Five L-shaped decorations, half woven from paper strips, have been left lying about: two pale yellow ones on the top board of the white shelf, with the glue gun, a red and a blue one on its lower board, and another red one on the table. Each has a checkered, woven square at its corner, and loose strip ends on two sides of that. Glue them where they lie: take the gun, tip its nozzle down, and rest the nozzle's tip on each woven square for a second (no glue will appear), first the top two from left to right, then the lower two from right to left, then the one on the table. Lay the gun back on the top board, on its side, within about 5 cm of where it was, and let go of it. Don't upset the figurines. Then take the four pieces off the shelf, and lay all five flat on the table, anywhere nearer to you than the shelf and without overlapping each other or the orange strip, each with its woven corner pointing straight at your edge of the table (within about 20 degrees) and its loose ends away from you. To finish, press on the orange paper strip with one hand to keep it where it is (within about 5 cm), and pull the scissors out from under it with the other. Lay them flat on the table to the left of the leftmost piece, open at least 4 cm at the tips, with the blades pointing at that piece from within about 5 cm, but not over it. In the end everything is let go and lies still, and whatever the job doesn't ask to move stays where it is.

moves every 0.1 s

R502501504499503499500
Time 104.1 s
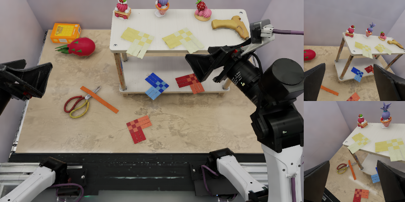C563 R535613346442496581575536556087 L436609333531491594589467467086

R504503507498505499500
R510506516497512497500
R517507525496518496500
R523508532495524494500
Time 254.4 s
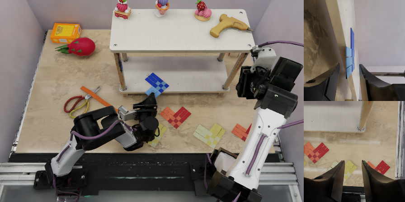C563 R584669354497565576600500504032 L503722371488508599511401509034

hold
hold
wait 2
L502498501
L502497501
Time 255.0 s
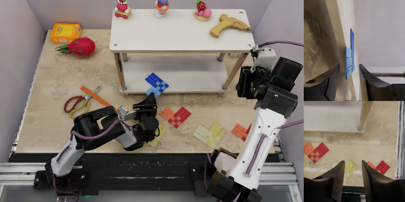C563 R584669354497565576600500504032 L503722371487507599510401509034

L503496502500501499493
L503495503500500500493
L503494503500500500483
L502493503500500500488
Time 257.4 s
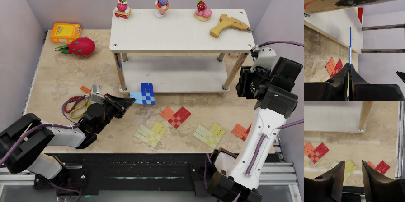C563 R584669354497565576600500504032 L485707360554520582530405504001

L489505464503538508499
L488507463503538508499
L486511461503539509499
L485512459503539509499
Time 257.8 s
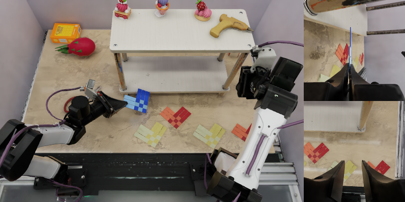C563 R584669354497565576600500504032 L477710356571526565537407497001

L483512458504540508499
L481510459505540506499
L479508464506539504499
L476507468508538502499
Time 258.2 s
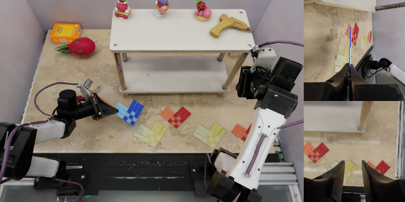C563 R584669354497565576600500504032 L468714351584532544541410487001

L474511471508534501499
L473515471507531500499
L484509473506524498499
L487507475506520496499
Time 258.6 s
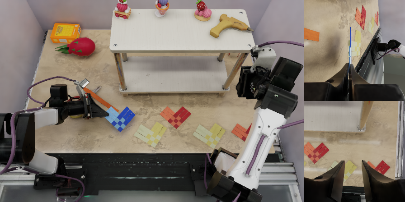C563 R584669354497565576600500504032 L459720348589535528542412477001

L490505478506517495499
L489505483505514495499
L491505488505511494499
L496503488505509494499
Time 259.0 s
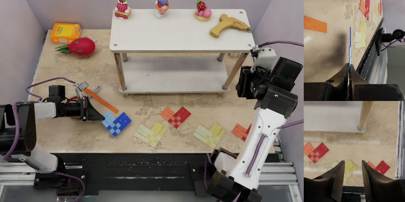C563 R584669354497565576600500504032 L455724346591536520540413473001

L500501488505508493499
L501499491505506493499
L501496494505505493499
L502497496505504493499
